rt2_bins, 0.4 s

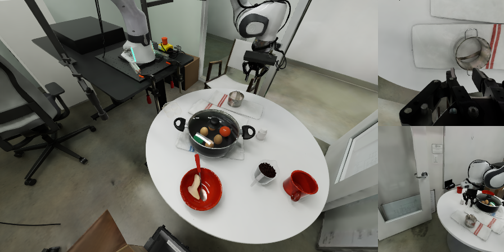R 602 233 191, 0 0 -100, -99 -17 0, 30. Camera 775 -556 631, -40 53 -75, 79 61 1

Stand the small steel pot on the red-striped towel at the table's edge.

0 128 128 128 128 128 128 165
